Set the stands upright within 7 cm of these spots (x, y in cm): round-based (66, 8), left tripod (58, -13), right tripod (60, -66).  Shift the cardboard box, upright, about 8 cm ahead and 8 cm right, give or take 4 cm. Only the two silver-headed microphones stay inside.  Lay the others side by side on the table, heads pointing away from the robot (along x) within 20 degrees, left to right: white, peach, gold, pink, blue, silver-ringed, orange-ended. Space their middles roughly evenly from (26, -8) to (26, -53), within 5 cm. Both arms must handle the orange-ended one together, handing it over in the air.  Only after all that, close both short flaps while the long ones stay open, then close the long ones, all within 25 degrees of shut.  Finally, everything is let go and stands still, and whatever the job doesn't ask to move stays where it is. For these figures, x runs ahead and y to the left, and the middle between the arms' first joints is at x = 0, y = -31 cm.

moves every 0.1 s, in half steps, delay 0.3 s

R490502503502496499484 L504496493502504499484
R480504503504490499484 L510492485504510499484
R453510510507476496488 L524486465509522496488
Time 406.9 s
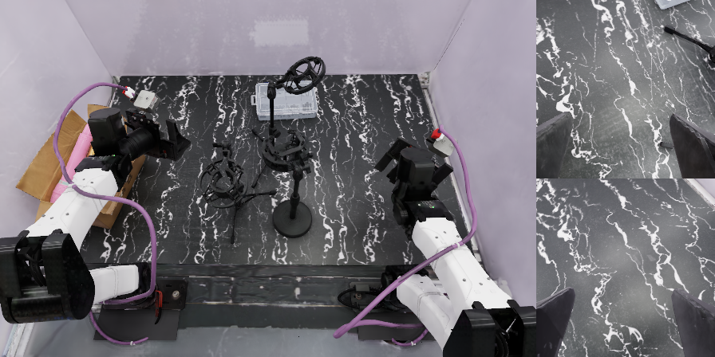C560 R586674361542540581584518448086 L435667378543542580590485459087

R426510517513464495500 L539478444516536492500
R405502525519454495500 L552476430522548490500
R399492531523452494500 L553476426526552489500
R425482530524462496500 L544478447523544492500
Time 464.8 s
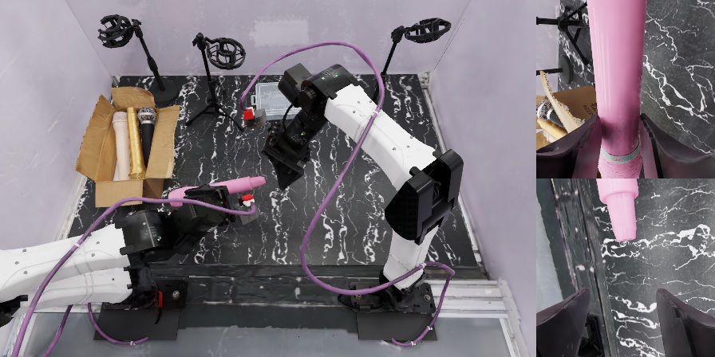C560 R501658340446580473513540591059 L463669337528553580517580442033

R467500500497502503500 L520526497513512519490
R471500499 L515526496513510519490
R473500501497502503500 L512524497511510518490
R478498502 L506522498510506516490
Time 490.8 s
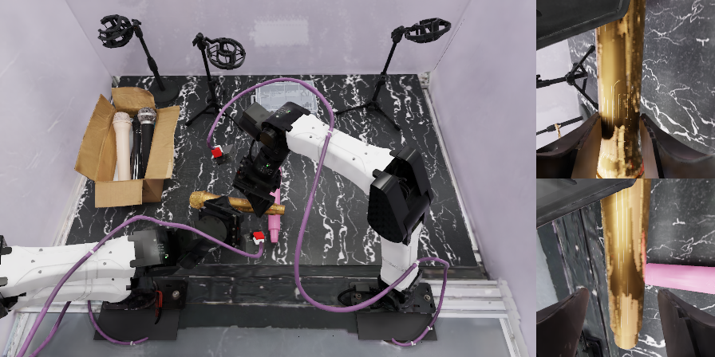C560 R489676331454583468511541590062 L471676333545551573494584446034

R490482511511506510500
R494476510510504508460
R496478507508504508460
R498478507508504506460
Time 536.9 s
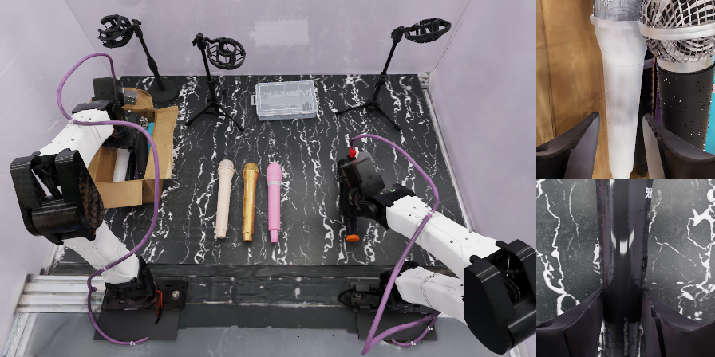C560 R552699343500584554600500500033 L390685382467584543594533507040

R509524485 L492542494
R509520485 L492544494
R506510492 L496538491
L496534491
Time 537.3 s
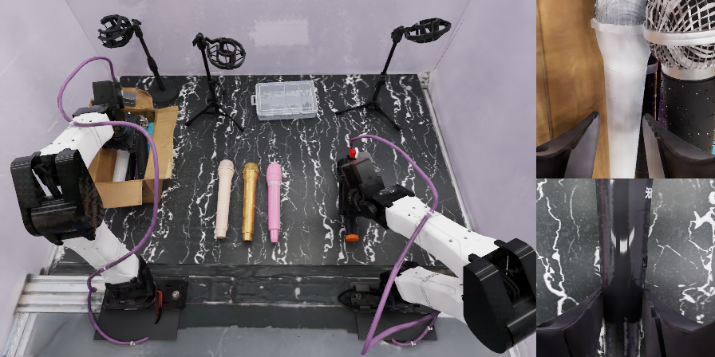C560 R552701343500584553600500500033 L389687382467583545594533507039

R503502497 L496528491
R501502496 L497526490
R501502496 L497526488
R503502495 L497526488
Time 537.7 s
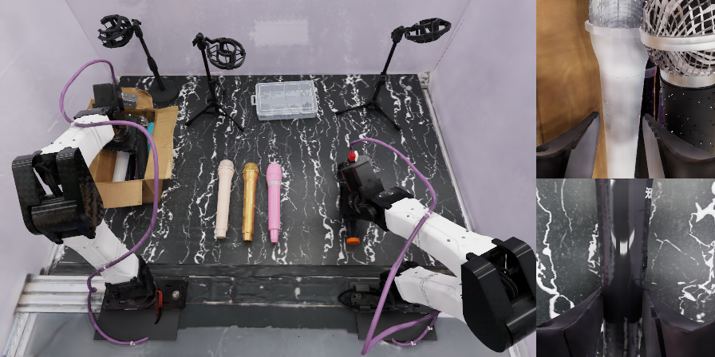C560 R553702342500585553600499501033 L389688382468583545594532507039

R503500497 L496524491
R503500497 L496516493
R503500497 L496514493
L498512492
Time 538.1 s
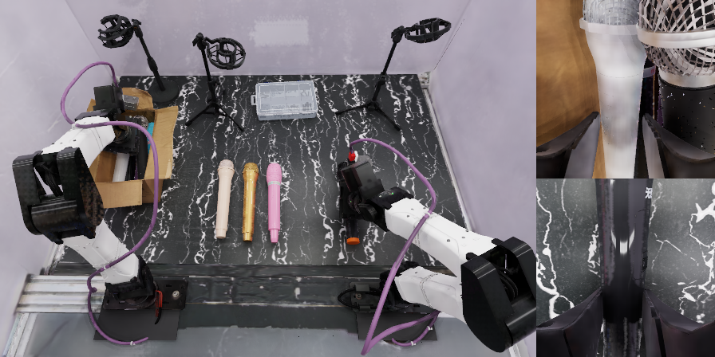C560 R553702342500585553600499501033 L389690382468583545594532506038

R501500498 L498512492
R501500496 L498512492
L498512492
R501500498 L498512492
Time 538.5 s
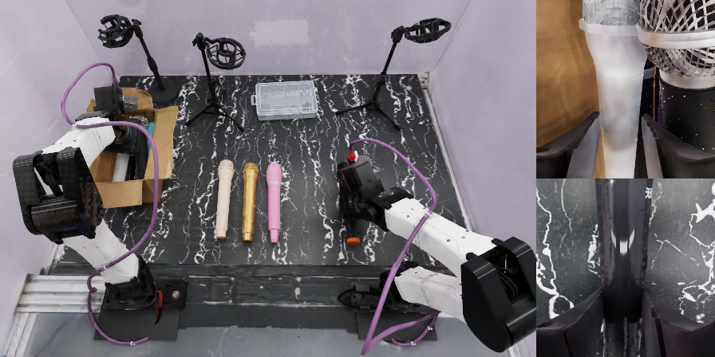C560 R553702342500585553600499501033 L389690382468583545594533506038

L498512492
L498512492
L498512492
L498512492
L498512492
R501500498500502500520 L498512492496500499462
R501500498500502500520 L498512492496500499462
R499500498500502500519 L498510492496498499468
R497496503 L498510492496498499468
R495484505 L500508492498500501468
R495472505 L500506494
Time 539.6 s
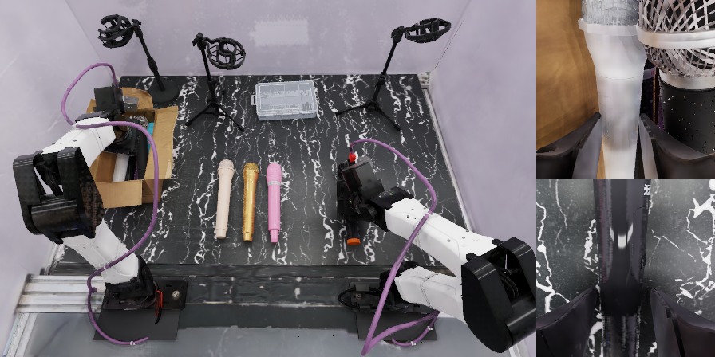C560 R554702341502586552600498501052 L389690382468583545594533506033

R493436506 L508486492511506501490
R492402510 L516468492523512502490
R481382515507496504510 L527442493533518502490
R476386510505492505510 L535418493537520501490
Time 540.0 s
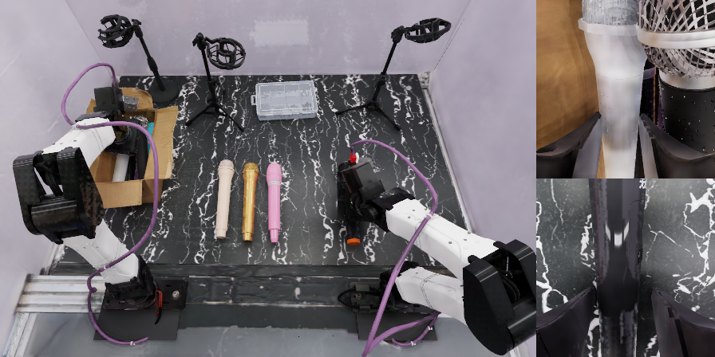C560 R554701340502586551600497500052 L389690382468583546594533506033

R459416502504482501508 L541390508535518499490
R445438502504474501500 L544370519531514500490
R443458505504474501500 L541378522525510502490
R438462514509470502500 L545376521516508500490
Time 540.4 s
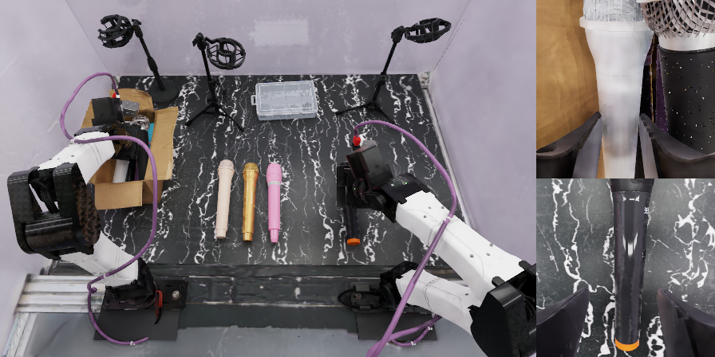C560 R551683344498583556600500503061 L391687378471577556594533504033

R429462523511468503500 L546368519515506500490
R428462525514466505500 L541368514514504498490
R415454531517464508500 L541364508514500498490
R408450537520462511500 L537370499512498499490
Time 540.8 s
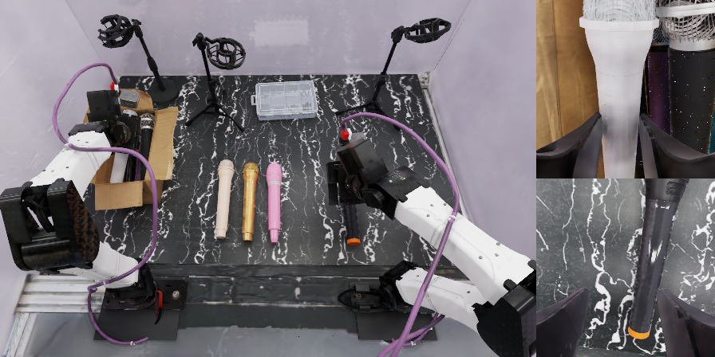C560 R543678343491581557599500516061 L396676381473574561594534501033

R408450537520464511500 L536378495510496499490
R412452536520466513500 L530398494510496499490
R424456532518470512500 L522420490508496498490
R430458531516472512500 L516438490508496498490
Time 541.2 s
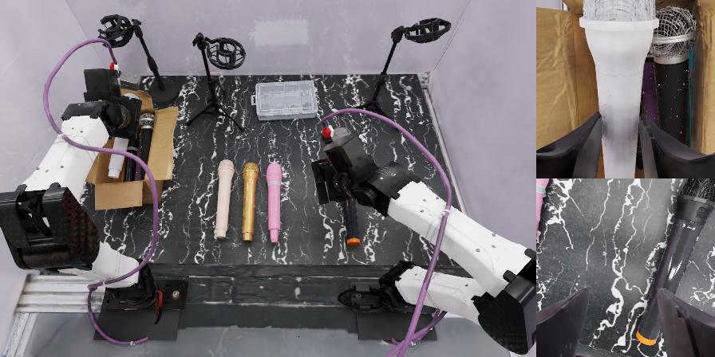C560 R533674345482579559595499531061 L400662383474573563594534500033

R435460529516476512500 L514442492508496498490
R441464526513478511500 L514442498510498499490
R446468522513480511500 L515442500512498499490
R450468521511482512500 L513446503512498499490
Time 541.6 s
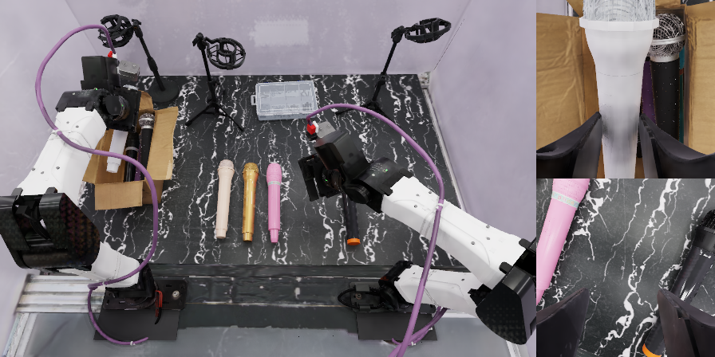C560 R527671347474576560591499540061 L402658382474574562594533500033

R450468521511482512500 L513450503512498499490
R450468521511484512500 L514450505512498499490
R450468521511484512500 L512450505514498498490
R458470519511486512500 L512450505514498498490
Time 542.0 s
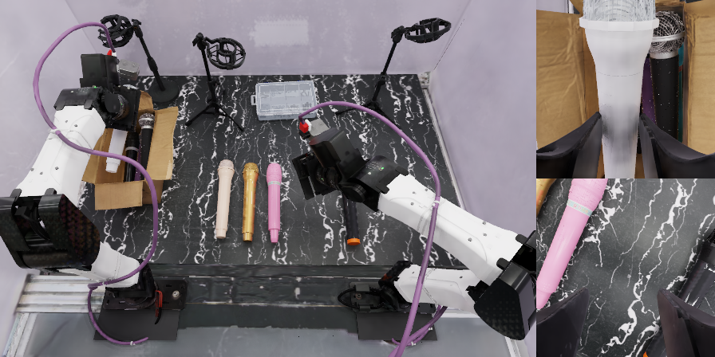C560 R524670348471574560589499545061 L402657381474574561594533500033

R463472518509488510500 L510456506512498499490
R467474517509490510500 L506468500510498499490
R467474517509492510500 L503478497506498500490
R469476516507492511500 L500488494
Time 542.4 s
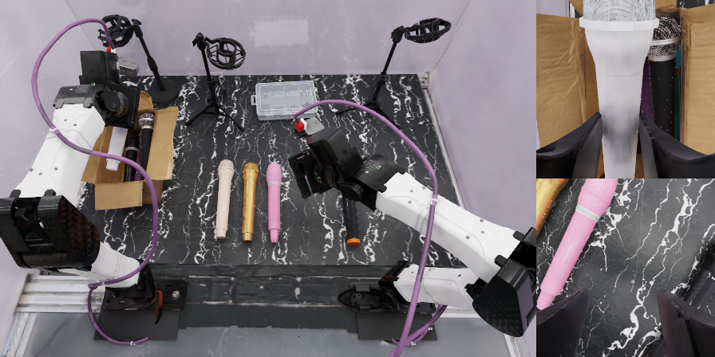C560 R522669349468573560588498548061 L403654383474573564594533501033

R469476516507492511500 L499492496
R473478515506492509500
R480486511506494507500
R489494505
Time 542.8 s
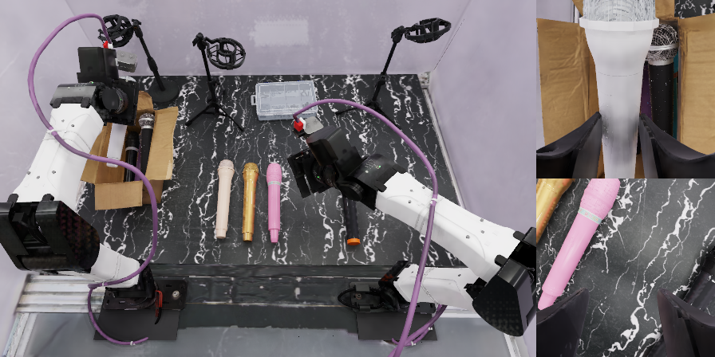C560 R520668349466572561587499549061 L404651382473571565594533503033

hold
hold
R503504497
R503506497
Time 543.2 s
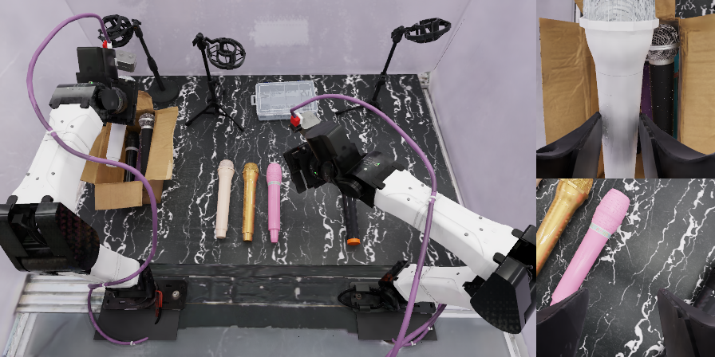C560 R517666351462569562586501552061 L404651382473571565594533503033

R503506497
R503504497
R503506497
R503504497
R503504497
R503504497
R503504497
R504504499
R504504499
R504504499
R504504499
R504504499
R504504499 L513504493498500499490
R504504499 L525508483495500497490
R504504499 L550512468490500494490
R504504499 L566518452487498491490
R502504499 L571518440485496490490
L569520432484492488490
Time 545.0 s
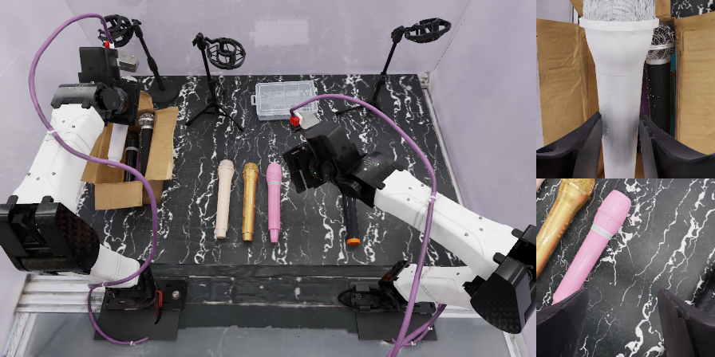C560 R517666351462569562585501552061 L407651382475572565595532501033

L566524429480490489490
L567530426479488489490
L548528440481488492490
L546526438481488492490
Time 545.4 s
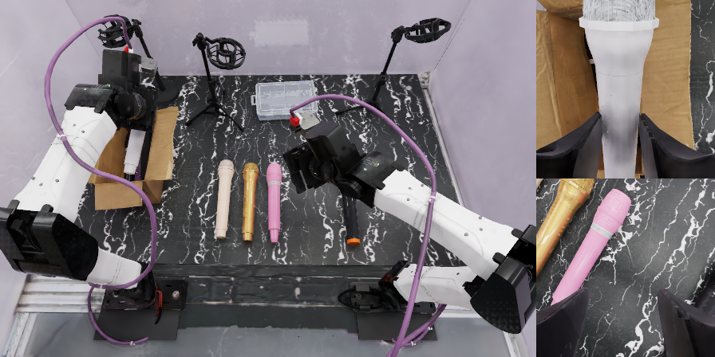C560 R517666351462569561585501552061 L419652375480576562596527498033

L548526438481488492490
L558526431481488492490
L547522444484490494490
L542530446484490494490
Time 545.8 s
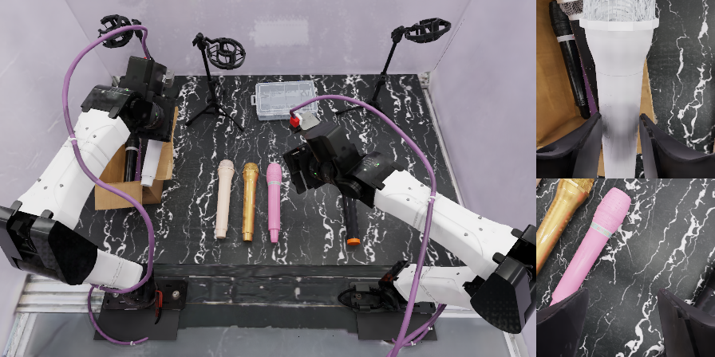C560 R517666351462570561585501552061 L429655368482581556597523498033

L538540447484488494490
L543548445482488494490
L547568442481492497490
L539584442481490497490
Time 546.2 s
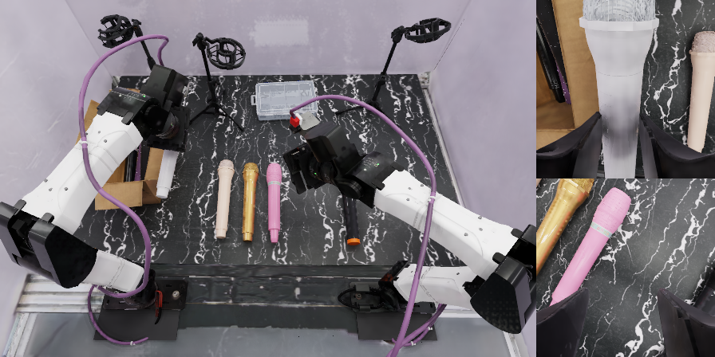C560 R517666351462570561585501552061 L439657362486584552598518498033

L528588449481490499490
L521592463487490497490
L517590479493490498490
L513586486497492497490
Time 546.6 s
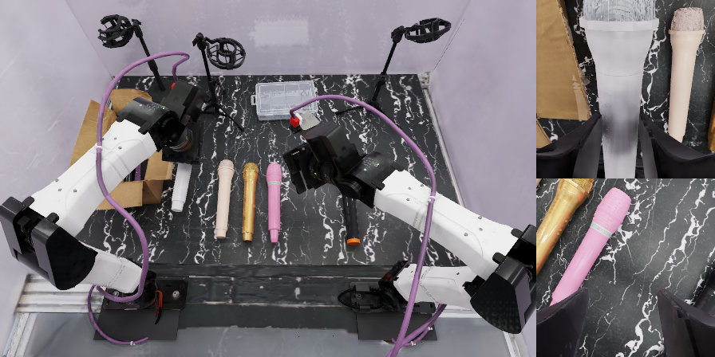C560 R517666351462570561585501552061 L446666354487589544599516496033

L506590490497494497490
L501592496
L499574498
L496576499
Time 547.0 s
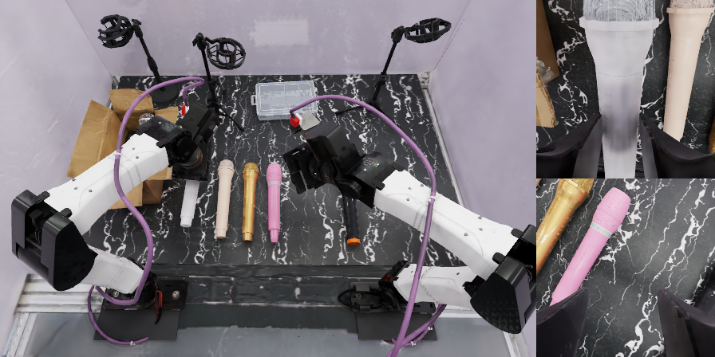C560 R518666351462569561585500552061 L448678351487590541599515498033

L497580503
L491590498
L486590495
L489570499
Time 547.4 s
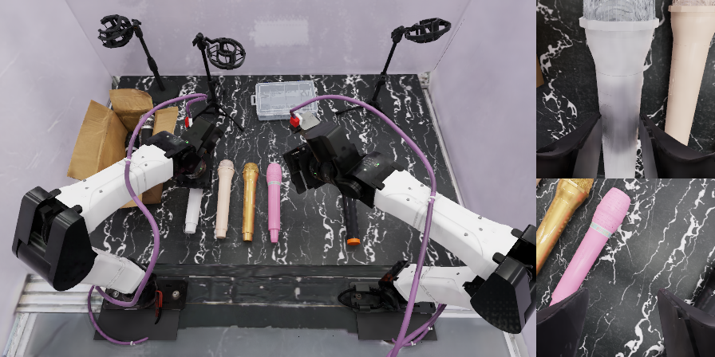C560 R518666351462569561585500552061 L448687351488590543599514499033

L492556500
L493540498
L490534494
L489528488495500503490
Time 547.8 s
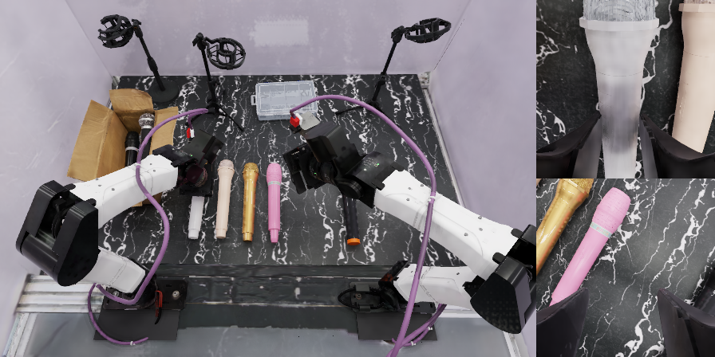C560 R518666351462569561585500552061 L448696351488590543599514500033

L488528487493500504490
L487528483491500504518
L485526483491500504518
L487516483491500504517
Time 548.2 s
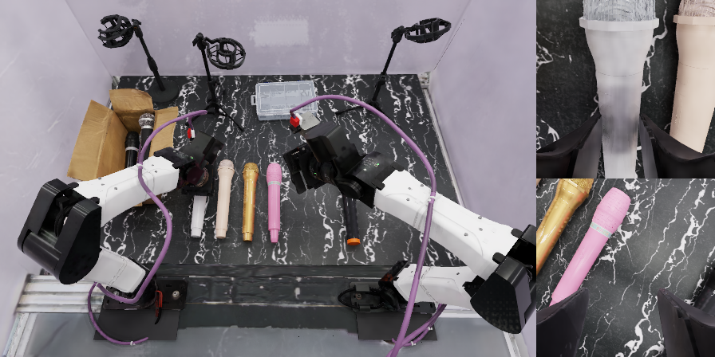C560 R518666351462569561585500552061 L448697353489589545599512500033

L493500487493500504500
L502456493
L509418494
L517376495
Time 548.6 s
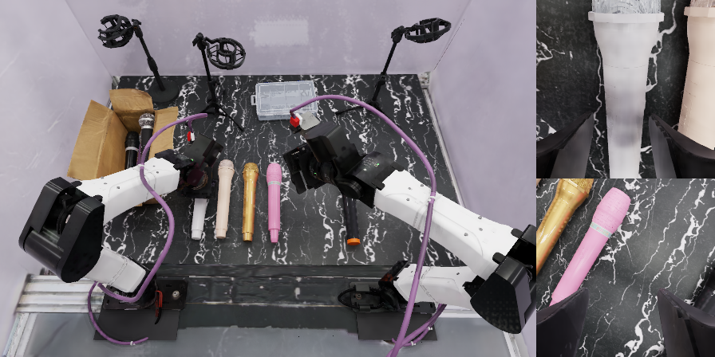C560 R518666351462569561585500552061 L447699352487590542599514500050

L524350496
L511348487498498501494
L493356481497496503494
L452378484496490507495
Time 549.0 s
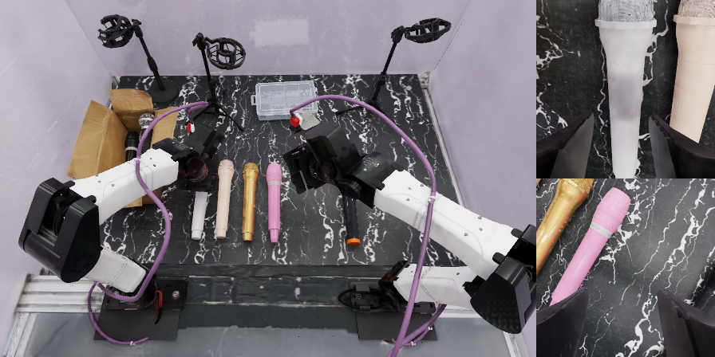C560 R518666351462569561585500552061 L450687354488590543599513499050

L420392488494488510500
L398420496495486512500
L390438500497488511500
L397452502499492511500
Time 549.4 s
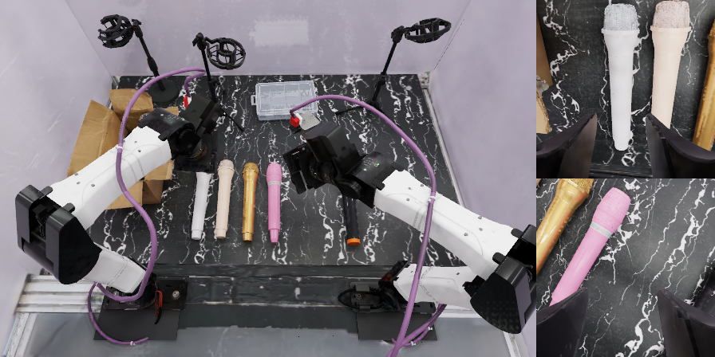C560 R518666351462569561585500552061 L449669356488589544599513502045

L433462497500498508500
L437464504503498505500
L434468509505498505500
L419468515507496504500
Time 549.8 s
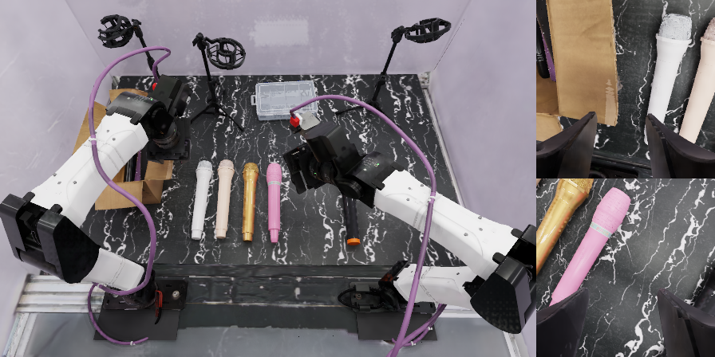C560 R518666351462569561585500552061 L433664359479589540598518511045

L408476520509494504500
L416484526511496503500
L429492527511500503500
L451496519509502502500
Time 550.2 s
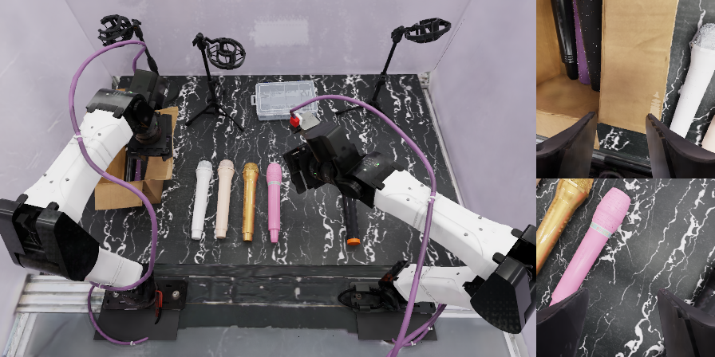C560 R518666351462569561585500552061 L421663360475589538597521515045

L464504514507504502500
L470508512506504500500
L470512512506502500500
L472508512506500500500
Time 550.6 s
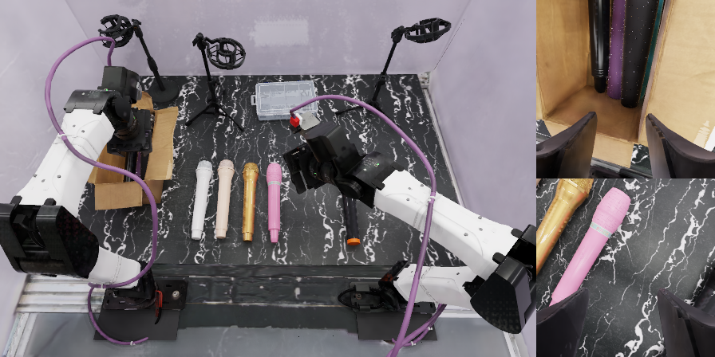C560 R518666351462569561585500552061 L410664363472588540596522518045

L478504512506502500500
L484502510506502500500
L489502507
L491502506
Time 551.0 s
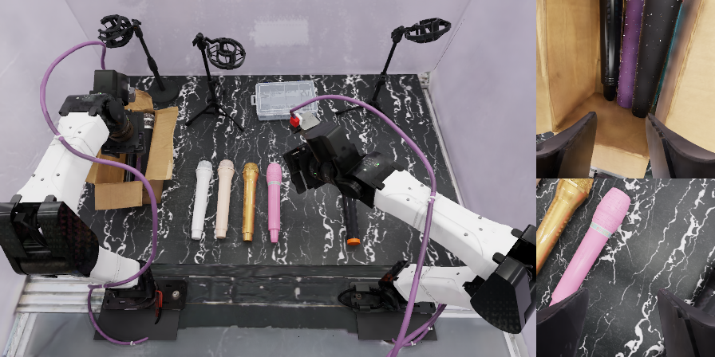C560 R518666351462569561585500552061 L405666364471587540595523519045

L491504506
L489506505
L489508505
L495504503
